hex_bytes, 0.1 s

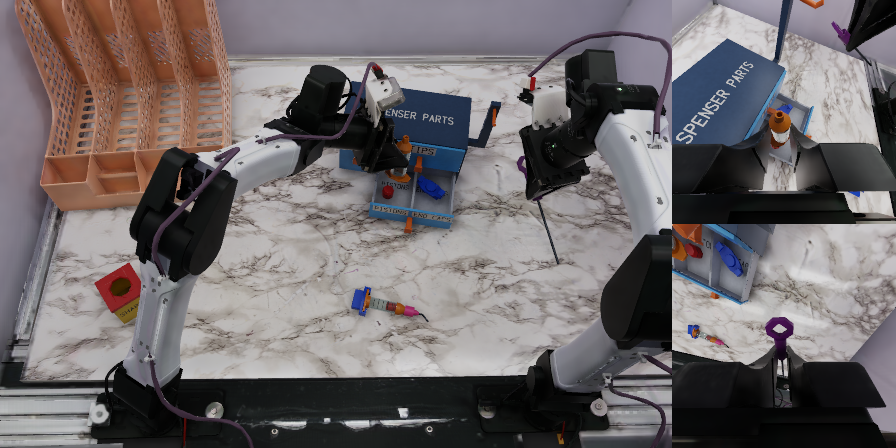R 329 752 499, -15 94 31, 96 6 29, 14. L 118 789 594, 94 31 15, 22 -22 -95, 28. Camera 917, 1 87 50, 100 -1 0

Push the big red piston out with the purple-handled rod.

7888498837EE78A802FFF800800800800800800FFF
